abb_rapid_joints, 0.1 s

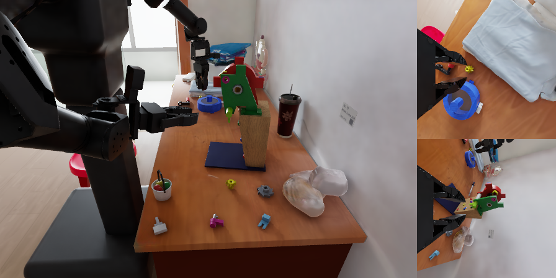R joints 143 -103 -70 -131 -27 -29 -47, 282 -136 251, 84 50 -21, 52 -86 1, 34. L joints 84 110 40 -58 138 49 12, 320 597 77, 1 -2 -100, 56 -83 2, 33. Camera 307 -780 552, 3 86 -51, 100 -4 -1
T_ROB_R: MoveAbsJ [143.2,-102.8,-69.7,-130.9,-26.7,-28.6,-46.7], vmax, fine, tool0;
T_ROB_R: g_MoveTo 34.5;
T_ROB_L: MoveAbsJ [84.3,110.1,39.5,-58.4,138.0,48.8,11.9], vmax, fine, tool0;
T_ROB_L: g_MoveTo 33.1;

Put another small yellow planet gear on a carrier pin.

T_ROB_R: g_MoveTo 34.9;
T_ROB_L: MoveAbsJ [90.0,113.8,38.9,-54.1,140.5,46.6,8.4], vmax, fine, tool0;
T_ROB_L: g_MoveTo 32.6;
